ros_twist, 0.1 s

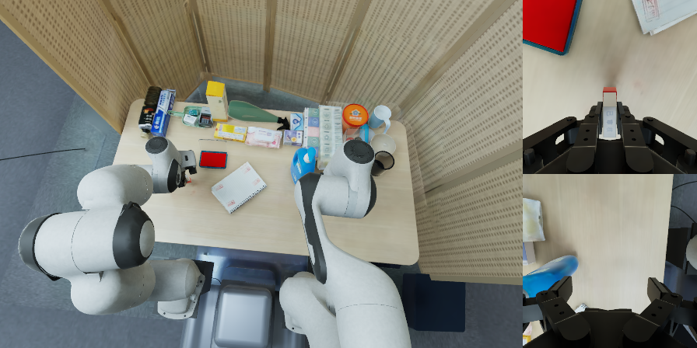R 326 -252 293, -3 -1 -100, -100 1 3, 85. L 394 304 78, 0 0 -100, -93 -36 0, 15. Camera 63 -47 1156, 34 2 -94, 11 -99 2

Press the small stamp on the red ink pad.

right_twist: {linear: {x: 0.000, y: 0.000, z: 0.000}, angular: {x: 0.00, y: 0.00, z: 0.00}}
right_gripper: {position: 0.085}
left_twist: {linear: {x: 0.114, y: -0.089, z: 0.003}, angular: {x: 0.00, y: 0.00, z: 0.00}}
left_gripper: {position: 0.000}
